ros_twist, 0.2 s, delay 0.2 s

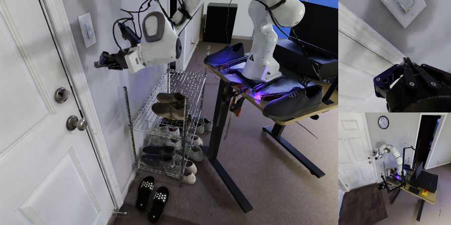R 825 -39 231, 82 -51 -27, -53 -47 -71, 4. Camera 827 752 570, -29 -73 -62, -93 37 0

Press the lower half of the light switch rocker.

twist: {linear: {x: -0.010, y: -0.180, z: 0.123}, angular: {x: 0.16, y: 0.03, z: -0.03}}
gripper: {position: 0.003}
